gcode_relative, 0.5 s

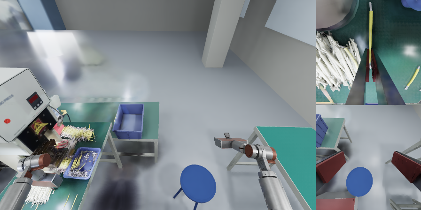R 606 -441 167, 71 -3 -70, 0 -100 3, 84. L 359 634 13, -1 0 -100, -5 -100 0, 3. Base. Camera 59 2 955, 75 0 -66, 0 -100 0

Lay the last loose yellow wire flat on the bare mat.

T2 G91 G1 X2.0 Y0.0 Z17.2 A0.0 B-0.5 C-0.2 S0.0
